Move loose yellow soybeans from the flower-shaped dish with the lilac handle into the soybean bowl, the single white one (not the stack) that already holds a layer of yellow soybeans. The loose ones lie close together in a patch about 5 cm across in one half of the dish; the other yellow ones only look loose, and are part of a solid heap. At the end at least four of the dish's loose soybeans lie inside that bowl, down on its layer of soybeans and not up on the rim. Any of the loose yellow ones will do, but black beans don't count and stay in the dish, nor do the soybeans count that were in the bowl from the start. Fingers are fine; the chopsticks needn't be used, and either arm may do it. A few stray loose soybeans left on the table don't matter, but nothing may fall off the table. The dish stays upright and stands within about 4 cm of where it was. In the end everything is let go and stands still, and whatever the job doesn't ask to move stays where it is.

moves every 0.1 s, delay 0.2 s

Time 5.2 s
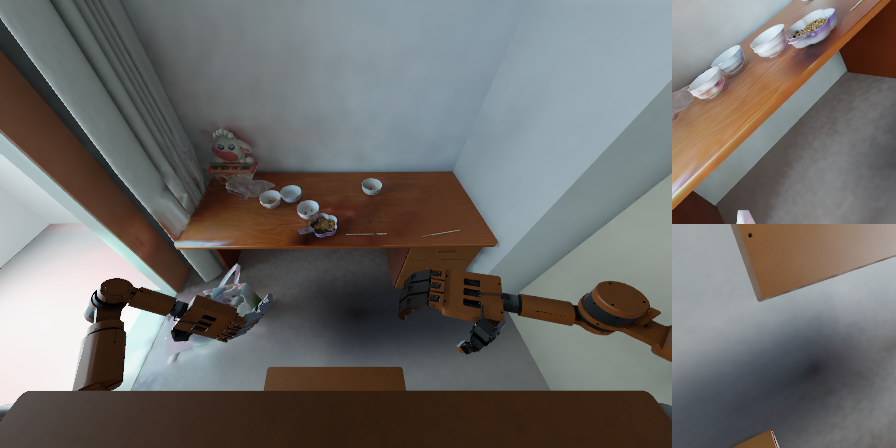C547 R579669309527594478523472407114e678594241 L402694340469526592595501532121e389641247 E500547

R493488528507509505500e497505500
R495488530506511504500e497506500
R499489531506512503500e497506500
R503491531505512502500e497506500
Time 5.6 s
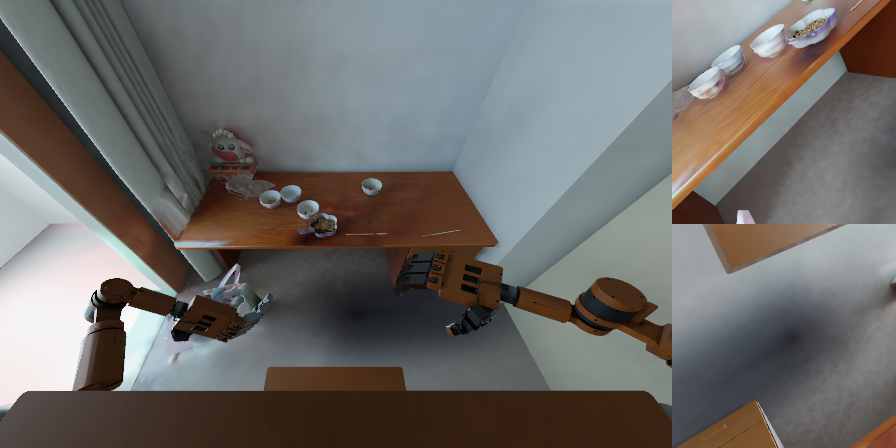C547 R577665319519597486513483402114e677595242 L402694340469526592595501532121e389641247 E500547

R506493531504513502500e496507500
R510496530504514500500e496507499
R513499526501515500500e496507499
R516503523500514499500e496507499
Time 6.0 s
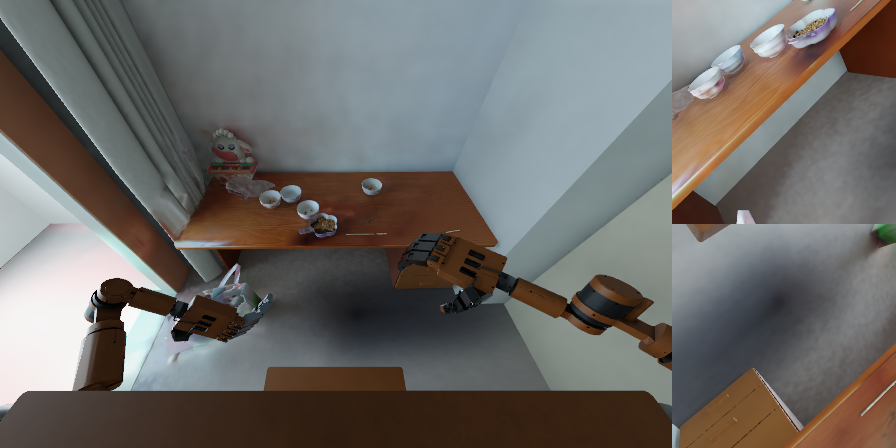C547 R579662333516598491495492400114e676598242 L402694340469526592595501532121e389641247 E500547

R518506519498514498500e496507499
R520510514496513496500e496507498
R522514509495512494500e495507498
R522518503494511494500e494509495
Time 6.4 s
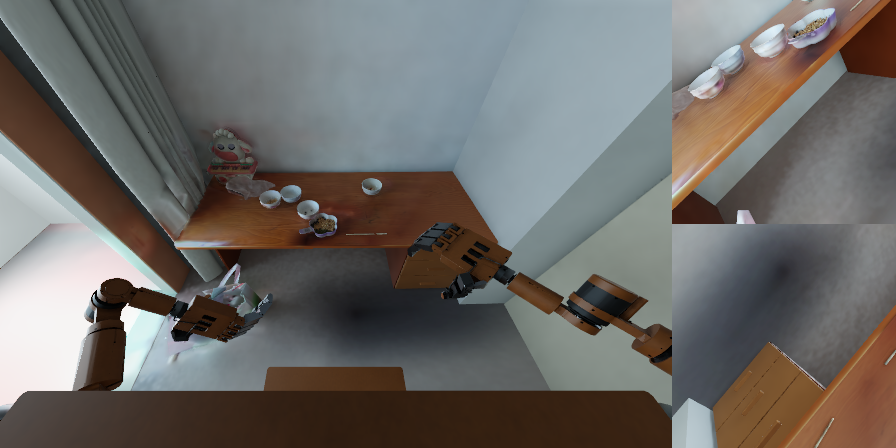C547 R588664343518597487472492404114e674602241 L402694340469526592595501532121e389641247 E500547

R519520496491510496500e494510495
R518522490489508494500e494509495
R516522485488505494500e494509496
R512522480488503495500e494508495
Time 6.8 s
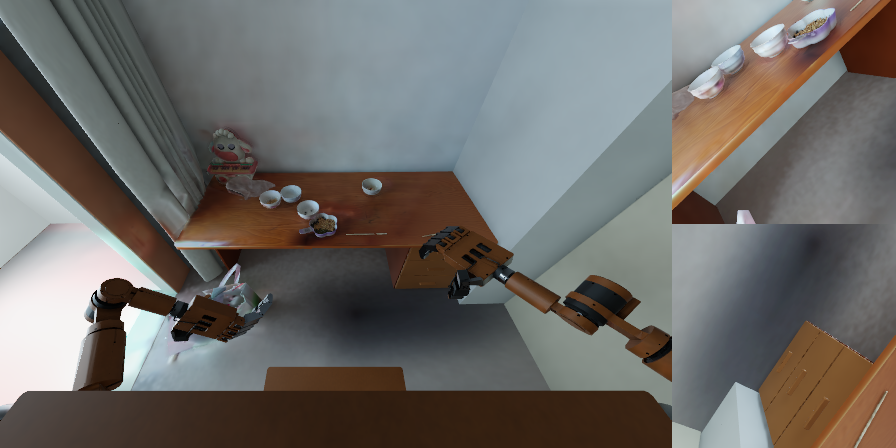C547 R598672343526593474457487411114e671605239 L402694340469526592595501532121e389641247 E500547

R508520476487501496500e494508495
R506519473487498496500e494508495
R501517469486496498500e494508494
R498514467487494498500e494507494
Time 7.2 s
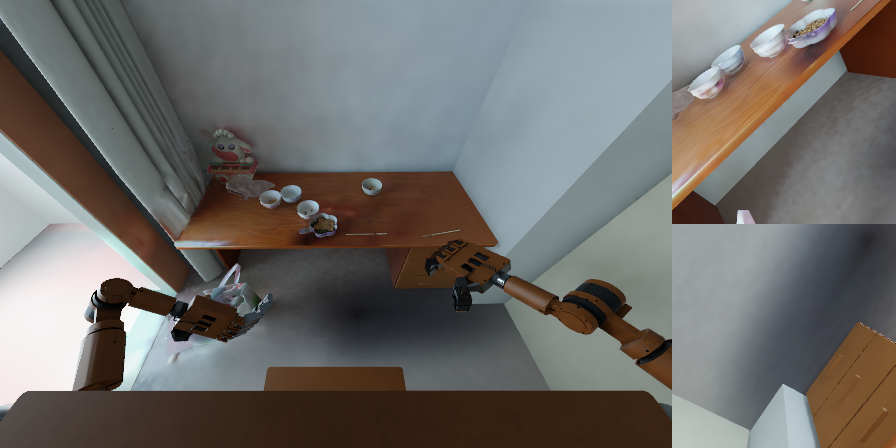C547 R603681334534584458455475414114e669608237 L402694340469526592595501532121e389641247 E500547

R495510468488492500500e494507494
R493507468489490501500e494507493
R490504468490490503500e494507493
R489502470491489504500e494506493
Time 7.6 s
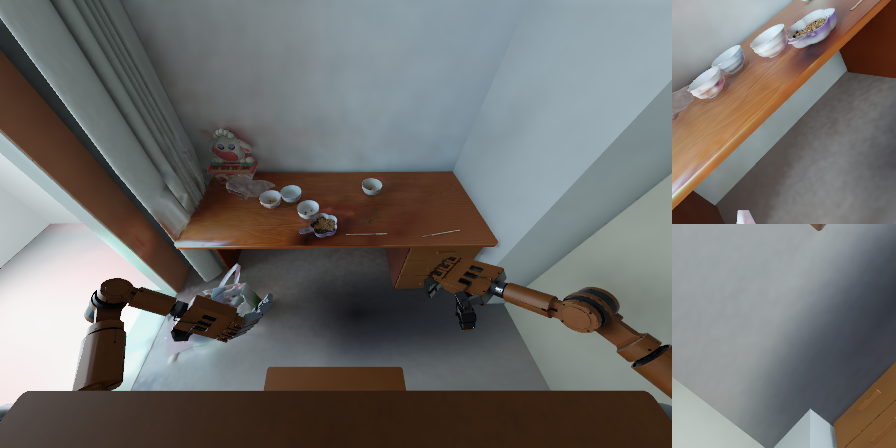C547 R602685322541576449463463415114e667611235 L402694340469526592595501532121e389641247 E500547

R487499473493488505500e494506494
R486496475495488506500e494506493
R485493477496488507500e495505493
R485492480498488508500e495504493
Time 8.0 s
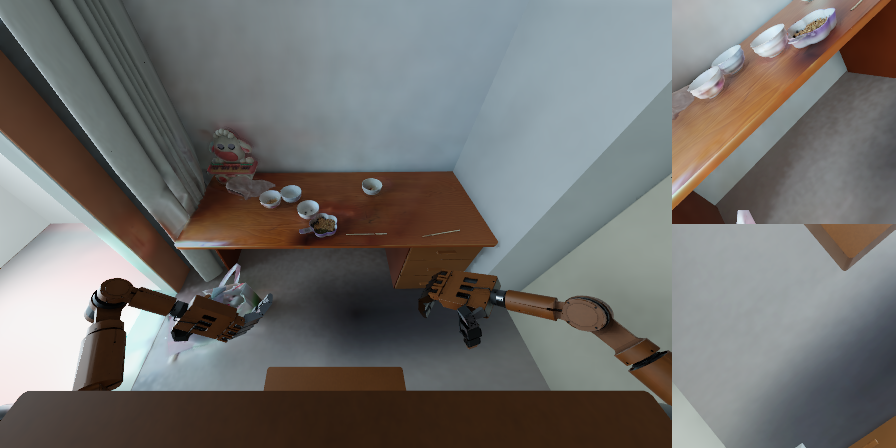C547 R597686309546572449483451415114e664614232 L402694340469526592595501532121e389641247 E500547

R486490483499489509500e495504493
R487489485500489509500e495504494
R487489488501490509500e496504494
R488489490502492508500e496503495
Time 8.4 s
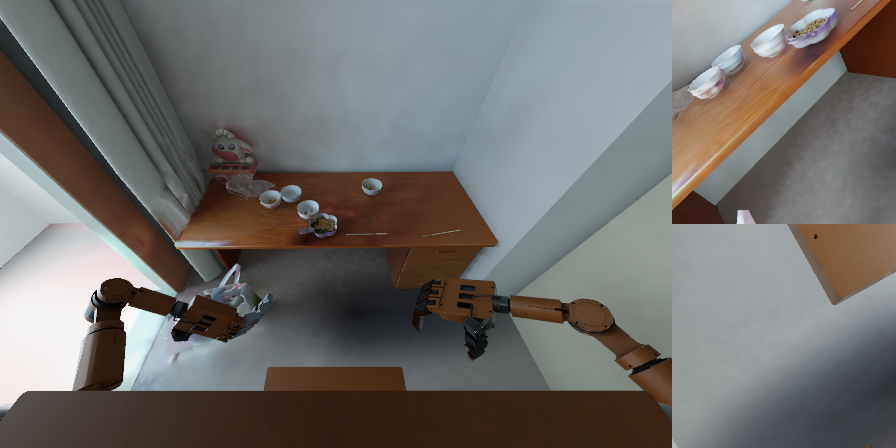C547 R592682303547577456501449414114e662615229 L402694340469526592595501532121e389641247 E500547

R489488492502493508500e497502495
R490489493502494508500e497502496
R492490495503495506500e497502496
R494491496502496505500e497502497
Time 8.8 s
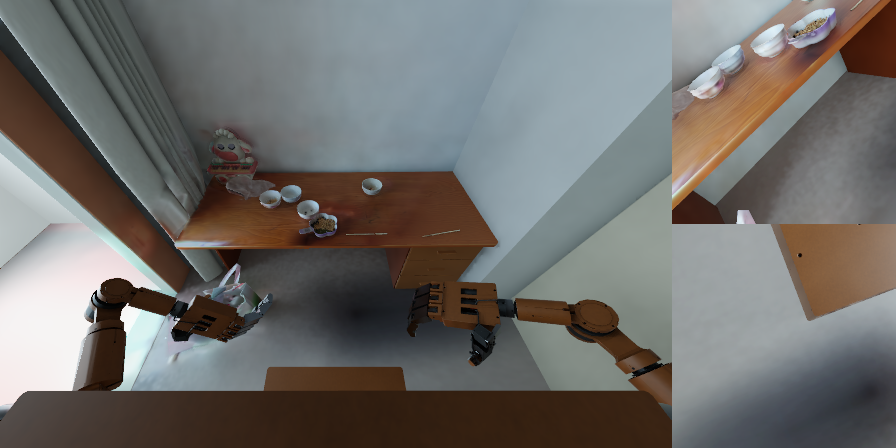C547 R587678299542583464518453413114e661617227 L402694340469526592595501532121e389641247 E500547

R495493498502497505500e498502498
R496495499502498504500e499501498
R498497499e499500499
Re500500501
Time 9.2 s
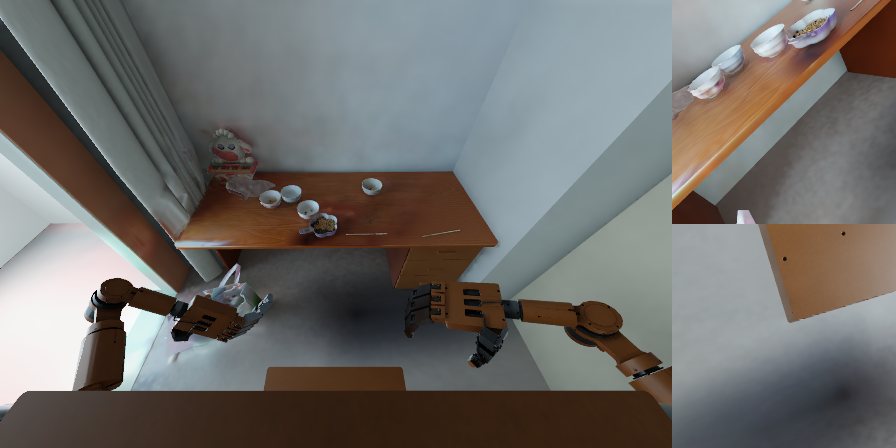C547 R585674298537588470526459413114e660617226 L402694340469526592595501532121e389641247 E500547

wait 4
B505499504
B509497509
B514495512
B517494514
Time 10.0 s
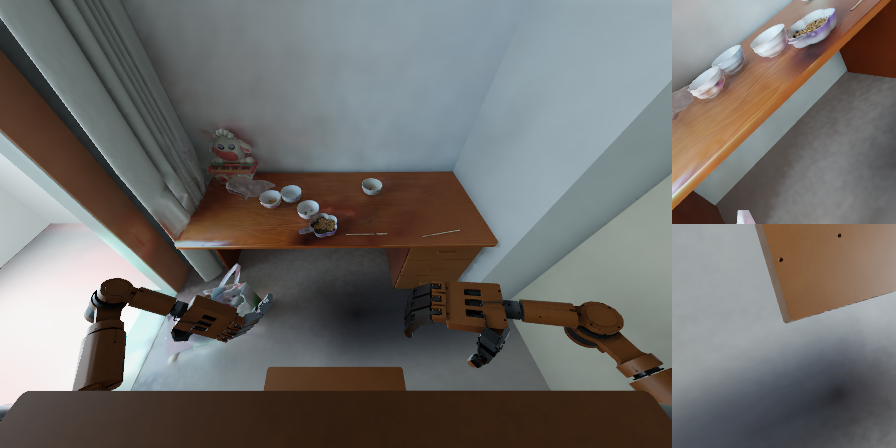C547 R584674298537588470527459413114e660617226 L402694341469526592595501532121e389641247 E500547

B518493516
B518493517
B518493518
B518494518
